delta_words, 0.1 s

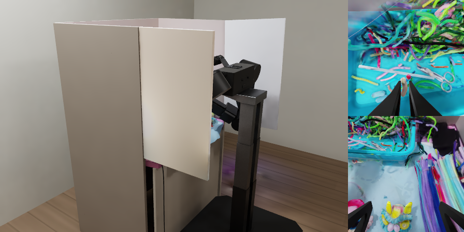R 62 664 1978, -60 67 43, 58 0 81, 98. L -237 699 1949, -39 77 50, 73 -8 68, 12. Camera 798, 0 34 94, 100 0 0

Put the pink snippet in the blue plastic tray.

R right 0 open 2 L left 13 down 16 away 13 tipaway 1 ccw 2 close 7
